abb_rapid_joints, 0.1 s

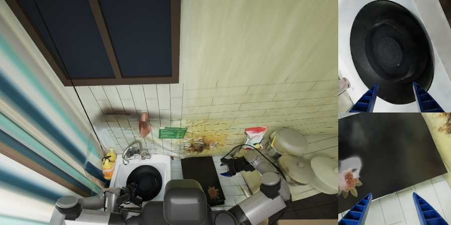R joints 80 -129 -49 -81 18 -53 -17, 367 -367 210, 13 51 -85, 97 -25 0, 64. L joints -18 115 -62 -145 21 25 116, 240 301 166, 38 -19 -90, -81 41 -43, 55. Camera -63 9 1337, 68 2 -73, 0 -100 -3
T_ROB_R: MoveAbsJ [79.6,-129.1,-49.5,-80.5,18.1,-53.2,-16.7], vmax, fine, tool0;
T_ROB_R: g_MoveTo 64.4;
T_ROB_L: MoveAbsJ [-18.2,115.3,-61.6,-145.4,20.6,25.0,116.3], vmax, fine, tool0;
T_ROB_L: g_MoveTo 54.6;

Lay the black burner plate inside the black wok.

Stop;
